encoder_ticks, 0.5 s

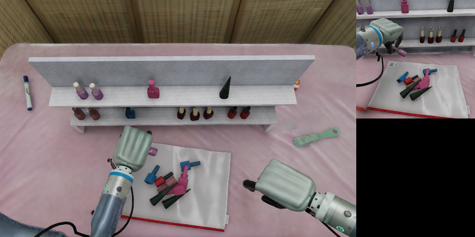R joints 58 -46 -33 -104 -107 76 2, 285 -220 201, -35 38 -86, 56 82 13, 23, tips -27 96 111, -47 121 133, -43 80 86, -55 81 70, -70 83 57. L joints -54 -102 -21 -108 33 84 87, 416 85 126, 21 -11 -97, 90 -36 24, 12, tips 4 96 113, 22 113 137, 25 80 89, 38 82 73, 54 83 61. Camera 222 -27 857, 36 1 -93, 2 -100 0
2707,1520,1674,865,831,2909,2068,23,-27,96,111,-47,121,133,-43,80,86,-55,81,70,-70,83,57,1435,892,1815,821,2422,3006,3043,12,4,96,113,22,113,137,25,80,89,38,82,73,54,83,61

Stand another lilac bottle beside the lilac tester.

2707,1520,1674,865,831,2909,2068,29,-26,96,110,-47,121,133,-43,80,86,-55,81,70,-70,83,57,1398,923,1851,818,2453,3004,3094,0,4,96,113,22,113,137,25,80,89,38,82,73,54,83,61
